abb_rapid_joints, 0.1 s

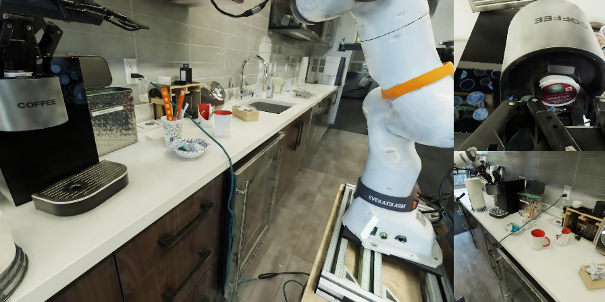R joints 35 30 12 -67 -29 120 45, 642 503 307, 49 6 -87, -12 99 0, 43. Camera 80 646 351, 49 -78 -40, -83 -55 5
MoveAbsJ [34.6,30.3,12.0,-67.3,-28.8,119.8,45.4], vmax, fine, tool0;
g_MoveTo 43.0;

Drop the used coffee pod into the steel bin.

MoveAbsJ [34.8,30.8,12.1,-64.9,-28.3,117.7,44.3], vmax, fine, tool0;
g_MoveTo 2.3;
